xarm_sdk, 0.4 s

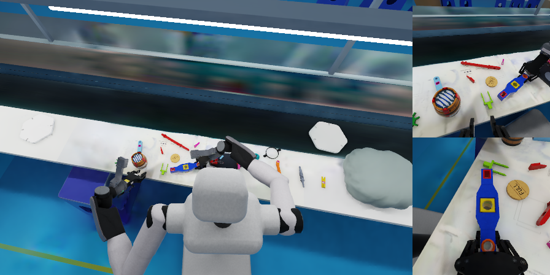R 369 135 34, -14 63 -77, 98 21 0, 28. L 269 421 172, 66 -34 -67, -39 -92 8, 33. Camera -113 34 1297, 47 3 -88, 2 -100 -2
right.set_servo_cartesian([369.2, 134.6, 33.9, 179.9, -40.0, 102.4])
right.set_gripper_position(338)
left.set_servo_cartesian([269.2, 420.8, 171.9, 172.9, -47.3, -17.6])
left.set_gripper_position(397)

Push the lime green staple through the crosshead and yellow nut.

right.set_gripper_position(0)
left.set_servo_cartesian([290.2, 388.1, 143.6, 165.3, -28.0, -13.9])
left.set_gripper_position(379)
